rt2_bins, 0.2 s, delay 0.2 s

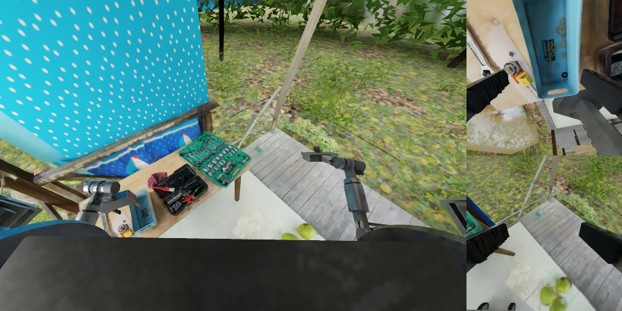R 712 -513 287, 74 -1 -67, 2 -100 2, 96. L 356 635 176, 1 0 -100, 39 -92 0, 96. Base. Camera 62 -2 1094, 61 1 -79, 1 -100 0

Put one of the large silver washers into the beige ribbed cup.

0 128 128 126 128 128 128 0 128 128 127 128 128 128 0 128 128 128
